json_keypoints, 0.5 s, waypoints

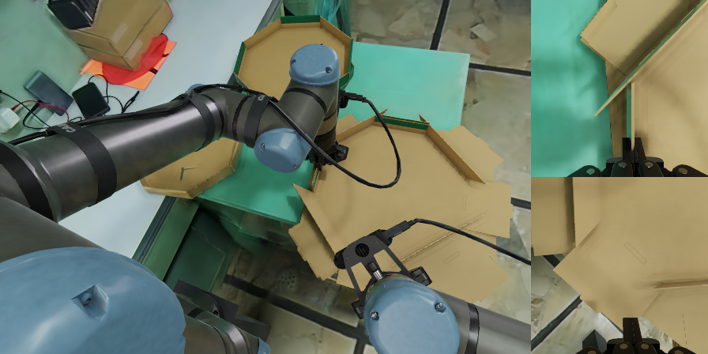R 210 -51 118, 29 -1 -96, 71 -67 22, 0. L 432 150 74, 0 0 -100, 6 -100 0, 3. Camera 91 13 751, 35 32 -88, 37 -91 -18
{"right": {"points": [175.1, -49.4, 233.3, 202.8, -43.8, 116.2, 216.9, -57.2, 120.6]}, "left": {"points": [432.3, 150.1, 194.1, 433.1, 138.5, 74.1, 431.6, 161.8, 74.1]}}

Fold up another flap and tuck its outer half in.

{"right": {"points": [106.8, -17.7, 176.4, 156.8, -16.2, 66.9, 170.0, -29.1, 74.6]}, "left": {"points": [432.0, 150.2, 193.9, 432.8, 140.0, 73.9, 431.5, 160.5, 73.9]}}
